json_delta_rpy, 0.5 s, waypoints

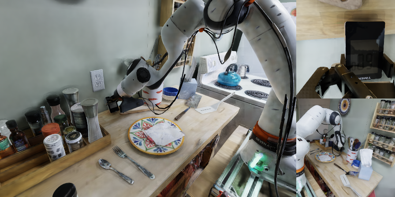R 708 258 56, 74 6 -67, -1 100 8, 60. Camera 27 631 472, 63 -63 -45, -69 -72 4

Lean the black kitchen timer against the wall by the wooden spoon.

{"arm": {"position": {"x": -0.2, "y": 0.6, "z": 0.1}, "rotation": {"roll": -0.1, "pitch": 0.0, "yaw": 0.2}, "grip": 1.00}}
